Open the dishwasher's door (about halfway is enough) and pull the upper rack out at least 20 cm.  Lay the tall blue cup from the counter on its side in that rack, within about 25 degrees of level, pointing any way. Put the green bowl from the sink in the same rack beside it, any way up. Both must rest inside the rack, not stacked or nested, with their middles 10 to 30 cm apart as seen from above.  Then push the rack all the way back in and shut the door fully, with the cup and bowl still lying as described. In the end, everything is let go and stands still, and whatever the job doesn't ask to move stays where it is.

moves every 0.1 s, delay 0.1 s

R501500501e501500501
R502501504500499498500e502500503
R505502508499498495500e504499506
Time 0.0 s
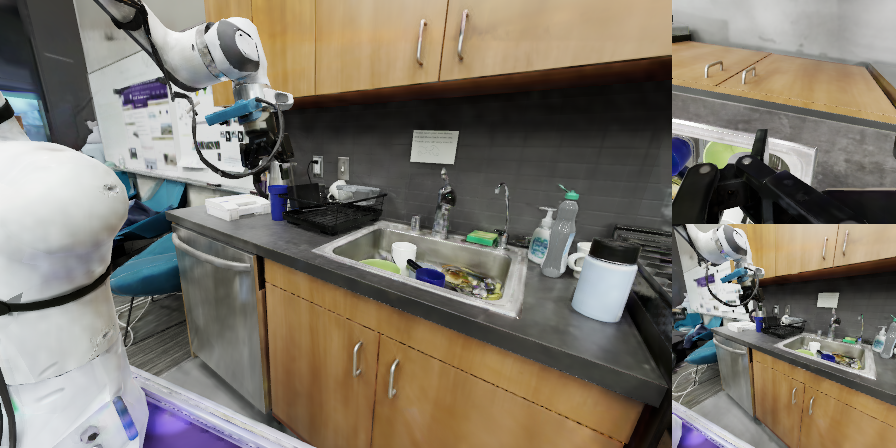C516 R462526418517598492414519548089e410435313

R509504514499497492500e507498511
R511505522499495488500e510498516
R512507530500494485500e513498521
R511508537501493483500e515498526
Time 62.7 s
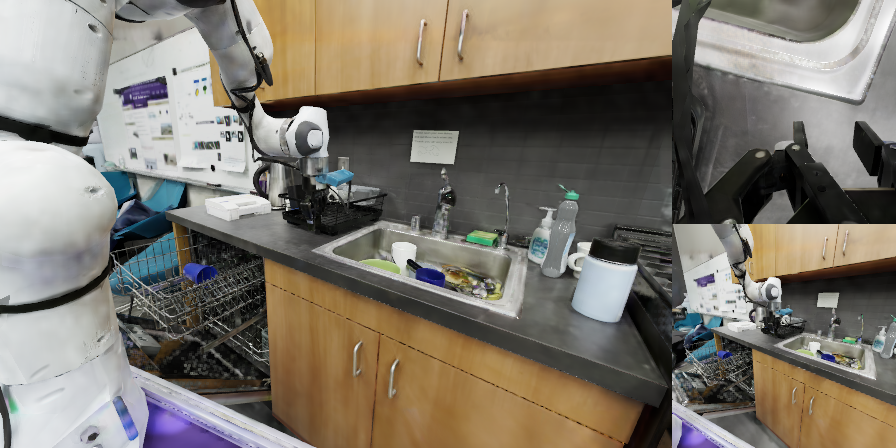C516 R496566452503600505463505407041e439446359

R583515436e525504490
R559512450e519504492
R534508469e512503496
R515505487e506502499
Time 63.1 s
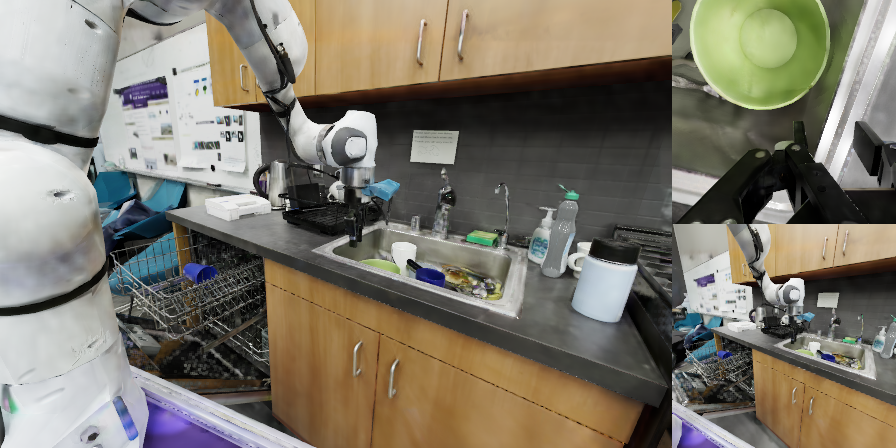C516 R518570434503600505462505408041e446447355

R503503498
R498502503
R497502504
R497502503
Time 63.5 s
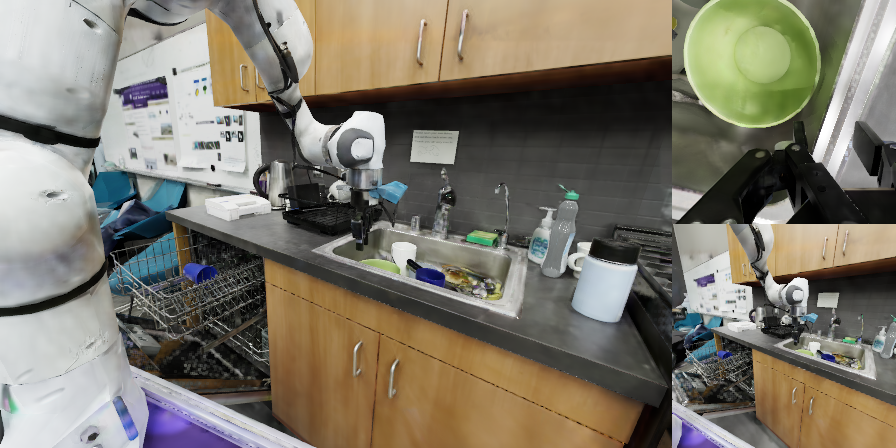C516 R521570431503600505463505407041e447447354

R497502503
R498502503
R499502502
hold
hold
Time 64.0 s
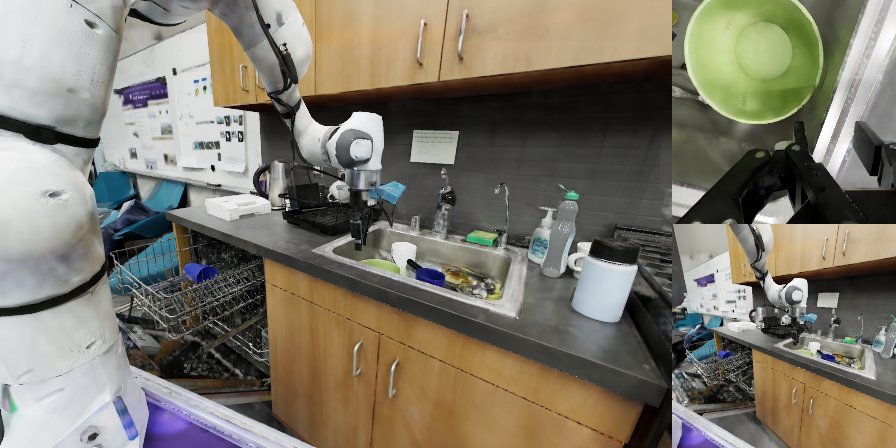C516 R520571432502600505464505407041e447447355

hold
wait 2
R510505511498501501500
R518511522496501502500
R526516532495501502500
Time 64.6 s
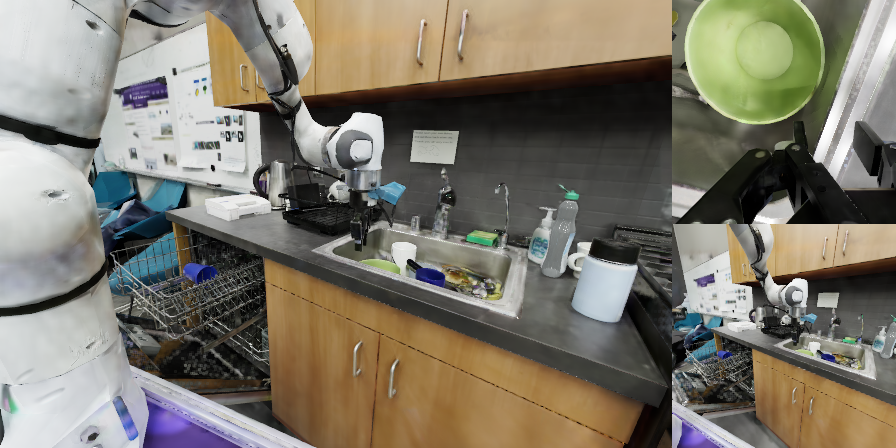C516 R521571434502600505464505407041e448449357

R522515527495501502500
R525517529494501502500
R527517530492502502500
R531517534491502502500
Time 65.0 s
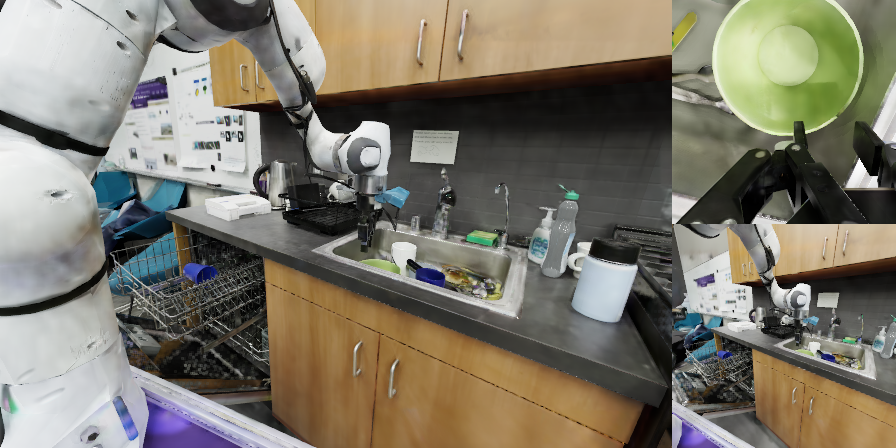C516 R526575441500600503465503406041e453455362

R526513527492502501500
R529515527492502500500
R531517528491503500500
R535518531490503500500
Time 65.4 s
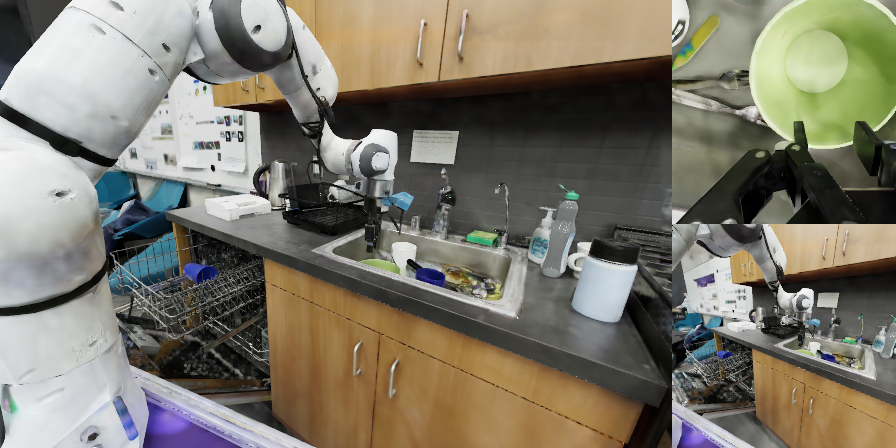C516 R532580451497600499466498406041e460467371

R530514524492503500500
R526522518493503499500
R522526511493503498500
R519527507493503498500
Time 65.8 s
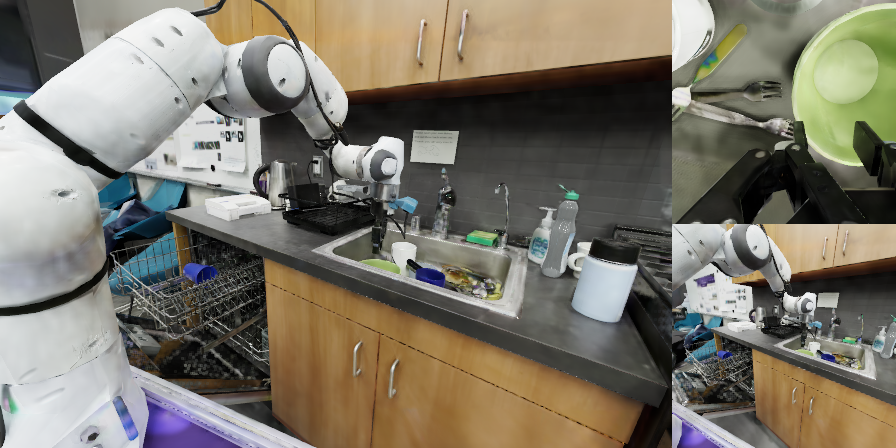C516 R537586458495600496467494406041e465479377

R516525505493503498500
R515520503494503498500
R513516499494504498500
R511512496495504498500
